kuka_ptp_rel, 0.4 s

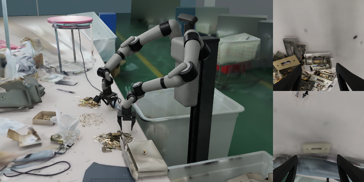R joints -65 18 -84 -48 87 69 1, 427 -208 34, -19 -9 -98, 38 -93 1, 60. L joints -49 45 -70 -101 -23 29 -65, 435 157 36, 2 2 -100, -95 32 -2, 52. Camera 914 1637 828, -32 -88 -34, -94 34 0

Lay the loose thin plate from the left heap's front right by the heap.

R: PTP_REL {A1 1.19, A2 -1.28, A3 0.53, A4 1.81, A5 -1.65, A6 -0.41, A7 -0.76}
R: GRIP(60.6)
L: PTP_REL {A1 0.78, A2 -1.21, A3 0.12, A4 1.43, A5 -0.59, A6 -0.15, A7 0.37}
L: GRIP(53.5)
